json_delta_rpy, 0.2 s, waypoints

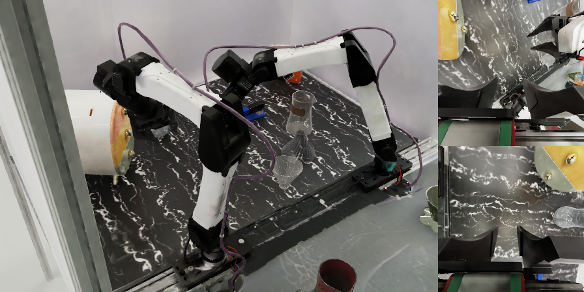R 282 133 156, 6 72 -69, 99 6 15, 46. L 246 296 254, 38 -54 -75, -45 -82 36, 60. Camera -616 690 938, 66 -43 -62, -54 -84 0

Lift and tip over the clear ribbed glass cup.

{"right": {"position": {"x": -36.7, "y": -48.9, "z": -12.7}, "rotation": {"roll": -11.9, "pitch": 11.0, "yaw": 6.5}}, "left": {"position": {"x": 0.0, "y": 0.0, "z": 0.1}, "grip": 0.68}}
